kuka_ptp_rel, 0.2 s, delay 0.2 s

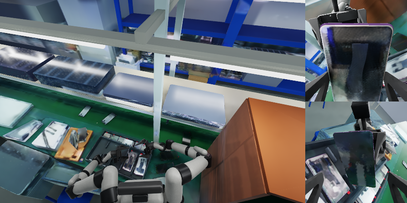R joints -51 50 -78 -104 7 -37 -25, 318 51 224, -15 94 -31, 75 31 58, 88. L joints -3 65 -30 -96 3 -75 -29, 320 133 184, 6 -100 2, -69 -6 -73, 75. Camera -104 -43 1264, 67 -3 -74, -4 -100 0

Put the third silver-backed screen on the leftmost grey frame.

R: PTP_REL {A1 0.57, A2 -1.07, A3 0.00, A4 0.07, A5 -0.46, A6 0.42, A7 0.64}
R: GRIP(90.0)
L: PTP_REL {A1 0.66, A2 0.02, A3 -0.06, A4 -0.48, A5 0.55, A6 0.23, A7 1.13}
L: GRIP(62.9)
